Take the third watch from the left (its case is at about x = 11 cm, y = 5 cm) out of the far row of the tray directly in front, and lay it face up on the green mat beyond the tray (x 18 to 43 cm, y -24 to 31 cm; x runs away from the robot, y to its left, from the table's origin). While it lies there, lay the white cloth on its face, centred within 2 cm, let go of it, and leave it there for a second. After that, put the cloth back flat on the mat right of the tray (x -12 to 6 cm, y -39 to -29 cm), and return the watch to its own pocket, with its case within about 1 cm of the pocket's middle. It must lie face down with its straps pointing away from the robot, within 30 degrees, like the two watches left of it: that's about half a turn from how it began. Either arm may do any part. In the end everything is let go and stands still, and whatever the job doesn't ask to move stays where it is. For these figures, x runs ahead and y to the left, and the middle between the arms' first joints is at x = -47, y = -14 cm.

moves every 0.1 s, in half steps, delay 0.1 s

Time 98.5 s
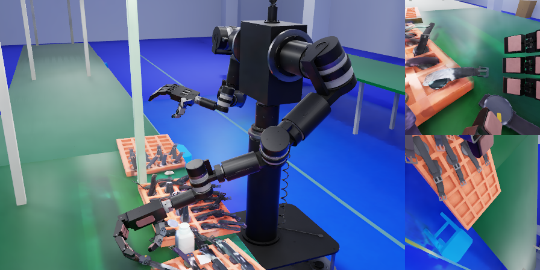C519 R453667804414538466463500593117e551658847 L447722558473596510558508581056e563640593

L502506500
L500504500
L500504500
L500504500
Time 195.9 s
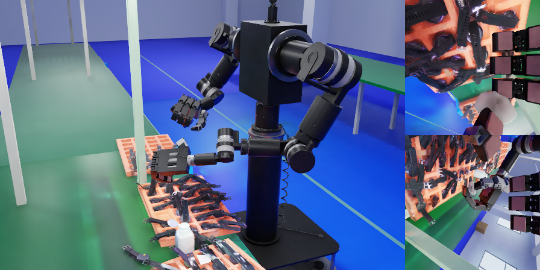C519 R482659721560518422433458439066e516655852 L463688675467487594564424512030e593655637

L488506475488502500500
L488506475488502502500e489500483
L488506473488500502500
L490506475488500502500
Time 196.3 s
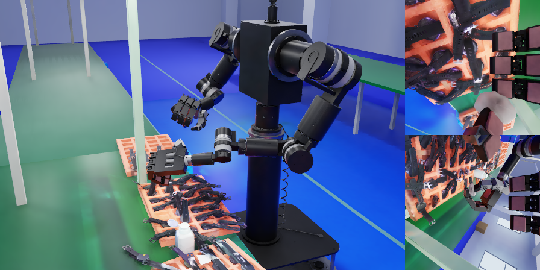C519 R482659721560518422433458439066e516655852 L460689670468495595565426518030e590655635

L490506475488500502500
L491504483492500499500
L491504483494500499500
L491504477490502501500
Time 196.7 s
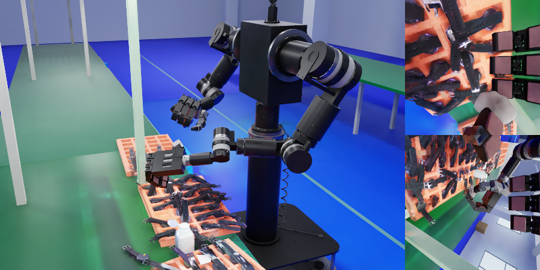C519 R482659721560518422433458439066e516655852 L458690666468502595565427523030e588655633

L490506475488502502500
L490506473490500501500
L490506473490500500500
L490506475488500500500
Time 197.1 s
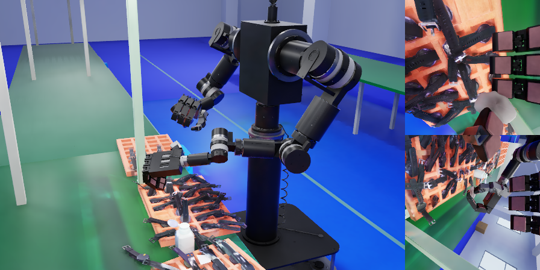C519 R482659721560518422433458439066e516655852 L456692660469510595565430529030e586654631

L491502479490500501500
L493504479492500501500
L492506475490500500500
L492506473490502500500
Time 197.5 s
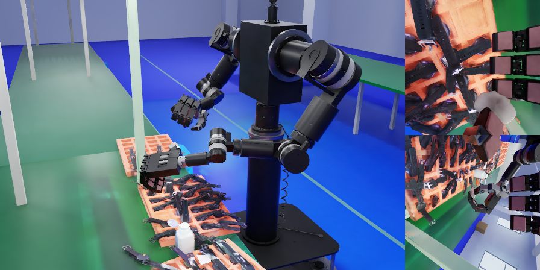C519 R482659721560518422433458439066e516655852 L454693655469517594566433534030e585654629

L490504473490502501500
L490504473488500500500
L490504475488500500500
L491504477490500501500
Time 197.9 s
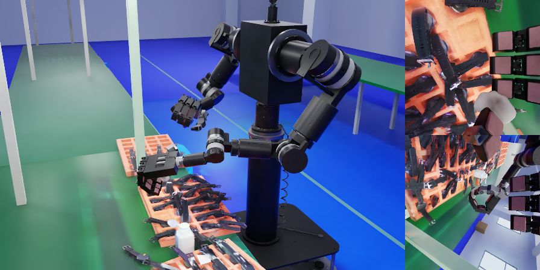C519 R482659721560518422433458439066e516655852 L452694650470525592566436539030e582653627

L492504475490500500500
L494504473490500500500
L492504473490500500500
L492506473490502500500
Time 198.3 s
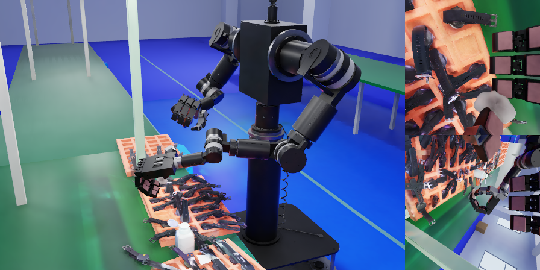C519 R482659721560518422433458439066e516655852 L451695644470532590566439544030e581653625

L492504473490502501500
L492504473490500500500
L492504475490500500500
L493502483494500501500
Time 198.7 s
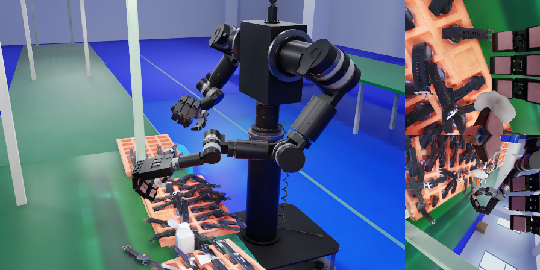C519 R482659721560518422433458439066e516655852 L449696639470538587567443548030e579652622

L495504482494500499500
L494504477492500499500
L494504473490500500500
L494504473490502500500e490494501
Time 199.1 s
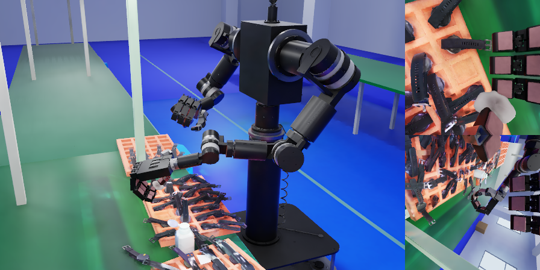C519 R482659721560518422433458439066e516655852 L448697635471543586566445550030e577652621

L492504473490502500500
L492502475492500499500
L494502473490500500500
L495502481494500499500
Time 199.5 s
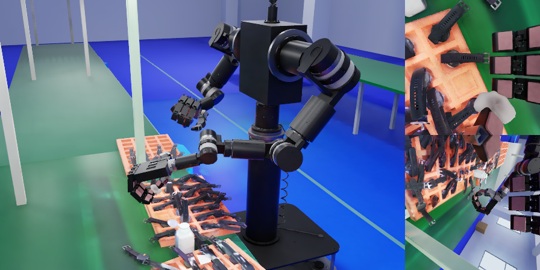C519 R482659721560518422433458439066e516655852 L447698629472549582567448554030e575651620

L495502481494500499500
L494504475490500500500
L494504473490500500500
L494502473490500500500
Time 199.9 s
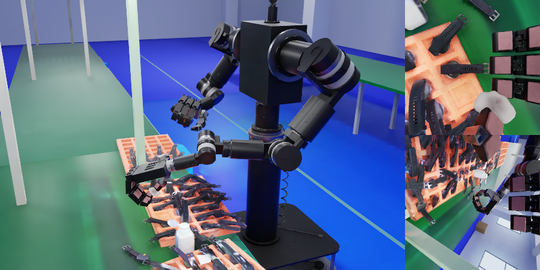C519 R482659721560518422433458439066e516655852 L445698624472555579566451557030e574650619

L494502473490502500500
L494504475490502500500
L494504473490500500500e492494501
L495502479494500499500
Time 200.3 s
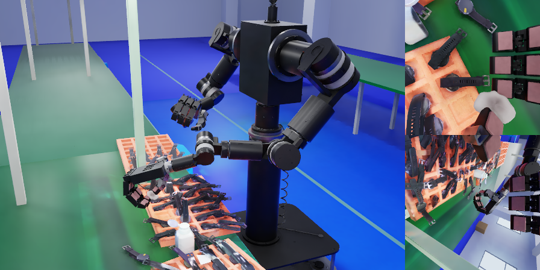C519 R482659721560518422433458439066e516655852 L444699617473562574567457561030e572649616

L495500481494500499500
L496502472490500500500
L496502472492500499500
L496502472492500499500
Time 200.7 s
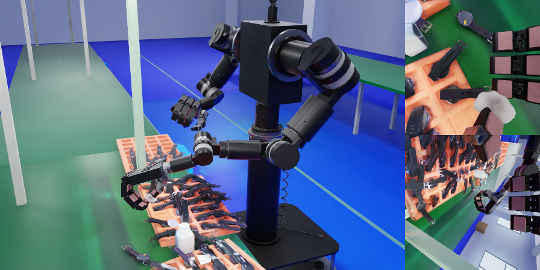C519 R482659721560518422433458439066e516655852 L443700612473566570566459563030e570648615

L496502472490500498500
L496502472490500498500
L494502473490502500500
L494502477492502499500
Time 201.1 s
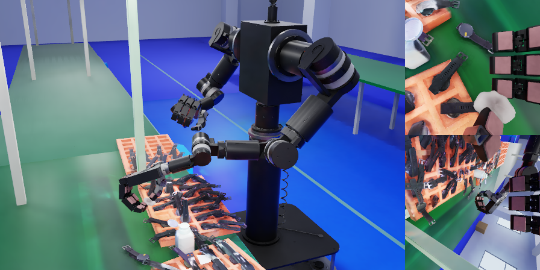C519 R482659721560518422433458439066e516655852 L442700607475571565566464565030e569647614

L496502476492500499500e490494503
L496502474492500499500e491494505
L496502476493500497500
L496500472491500497500
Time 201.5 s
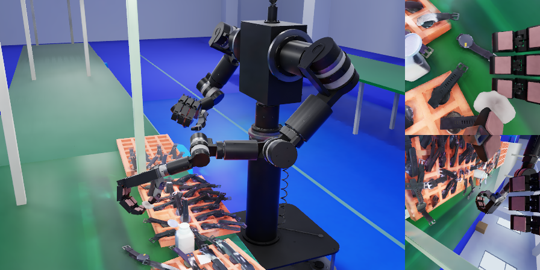C519 R482659721560518422433458439066e516655852 L441701601476576561566467567030e567646613

L496500472490500500500
L498500472490500500500
L498502472490500498500
L496502476492500499500
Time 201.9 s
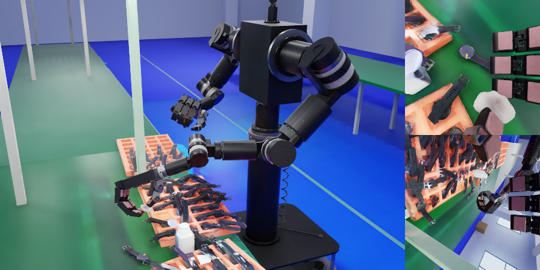C519 R482659721560518422433458439066e516655852 L441701596477580556566471569030e566645612

L496500476494502499500
L498500474491502497500
L496498472490500498500e490494501
L498500472490500498500
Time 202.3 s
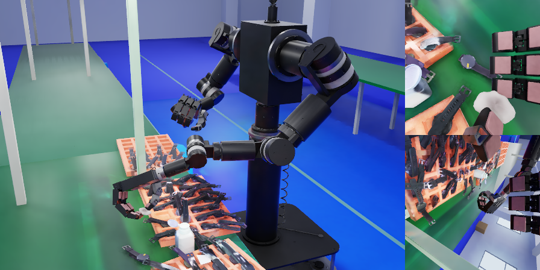C519 R482659721560518422433458439066e516655852 L440701590478584550566475571030e564644609

L498500474492500499500
L498500472491500497500
L498500472491500497500
L497498478492500499500
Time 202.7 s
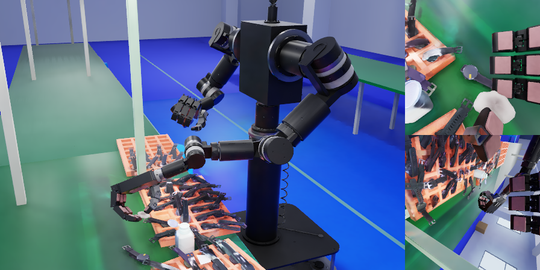C519 R482659721560518422433458439066e516655852 L439701584480588544566479572030e562642608

L499500478492500499500
L498500474491502497500
L498500472491502497500
L498498470490500498500
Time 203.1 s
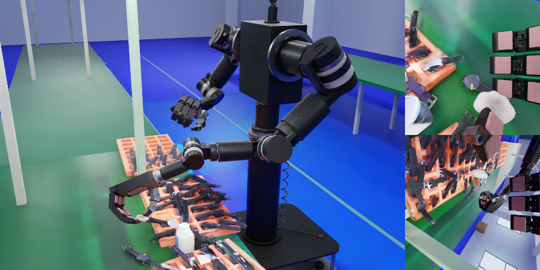C519 R482659721560518422433458439066e516655852 L439701579482591538566483573030e561641607

L500498472490500498500
L498498474491500497500
L498500472491500497500
L499498478491500497500
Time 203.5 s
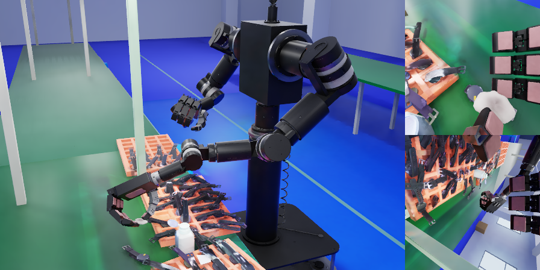C519 R482659721560518422433458439066e516655852 L439701573483593532566487574030e560640605

L503504479494500499500
L503510477496500499500
L504514475495500497500
L504512475494502499500
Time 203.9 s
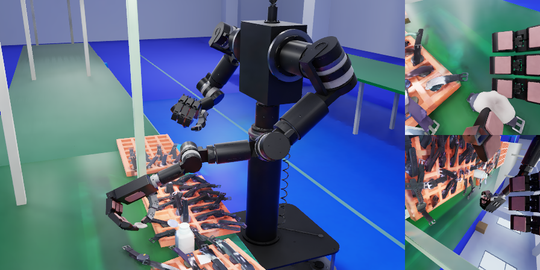C519 R482659721560518422433458439066e516655852 L439702569485595528566488574030e559639604

L504512475494500499500
L505512477496500499500e494494499
L503510479496500499500
L504514485
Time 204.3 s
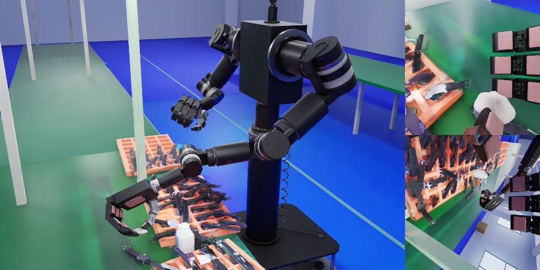C519 R482659721560518422433458439066e516655852 L440705563486596524566491575030e558638603

L504514489
L507514491
L505514491
L505514491
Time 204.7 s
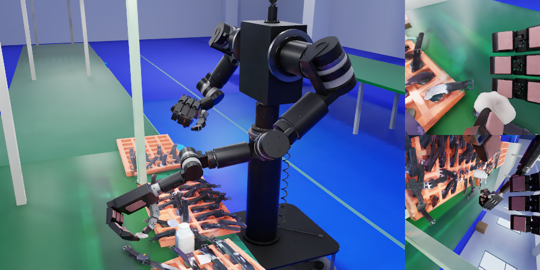C519 R482659721560518422433458439066e516655852 L441708561486596524566491575030e558638602

L503510493
L503510493
L503508493
L503508493
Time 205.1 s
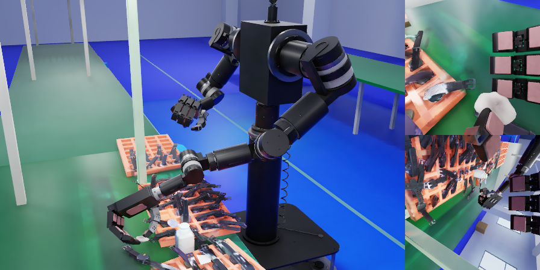C519 R482659721560518422433458439066e516655852 L442710560486596524566491575031e558638600

L503508495
L503506495
L501506496
L501506496
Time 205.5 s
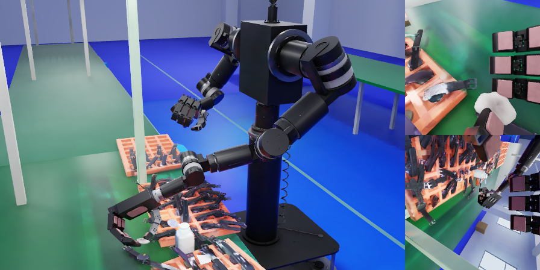C519 R482659721560518422433458439066e516655852 L442712559486596524566491575031e558638600

L501504496
L501504496
L502504498
L502504498
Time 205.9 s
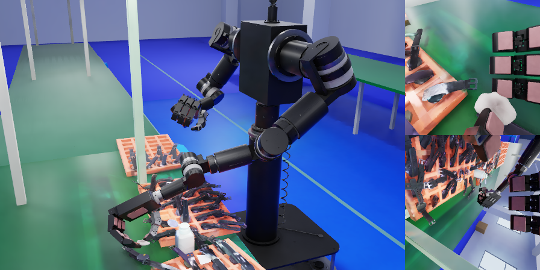C519 R482659721560518422433458439066e516655852 L443713558486596524566491575031e558637599

L502504498
L502504498
L501504496
L501504496
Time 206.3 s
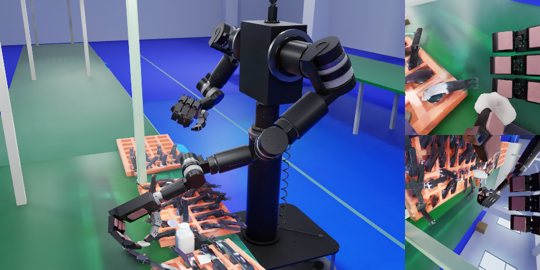C519 R482659721560518422433458439066e516655852 L443714558486596524566491575031e558637599

L502502498
L502504498
L502504498
L502502498
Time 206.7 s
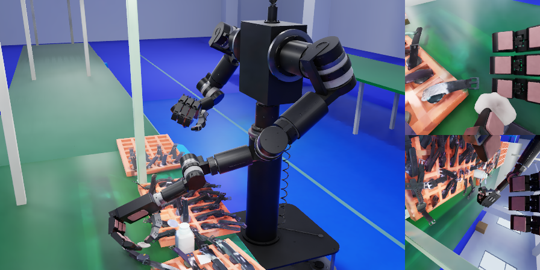C519 R482659721560518422433458439066e516655852 L443714557486596524566491575031e558637598

hold
hold
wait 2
L500512498
L500522498500498502500
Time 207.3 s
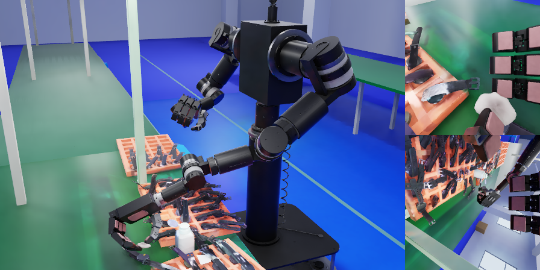C519 R482659721560518422433458439066e516655852 L444716557486596524566491575030e558637598

L500520498
L500518498502498502500
L498512498
L500512498
